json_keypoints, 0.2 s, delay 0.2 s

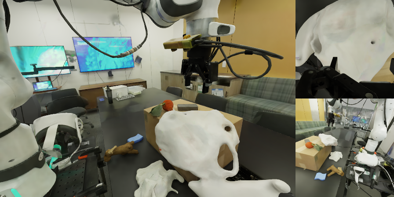R 603 -101 480, 3 9 -100, 1 100 9, 88. Camera 281 -444 596, 34 89 -30, 92 -37 -7
{"arm": {"points": [599.2, -112.5, 599.2, 602.1, -155.2, 474.8, 603.7, -47.8, 484.7]}}

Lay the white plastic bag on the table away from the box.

{"arm": {"points": [604.1, -108.2, 529.3, 609.2, -151.3, 405.1, 610.6, -43.8, 414.8]}}
